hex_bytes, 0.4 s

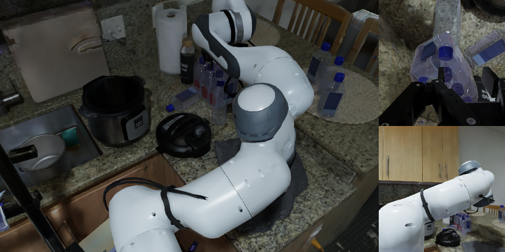R 111 664 996, 1 96 27, -100 2 -3, 50. Camera 1093, 0 70 71, 100 0 0

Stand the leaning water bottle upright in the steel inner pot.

7E578780C8138017ED699
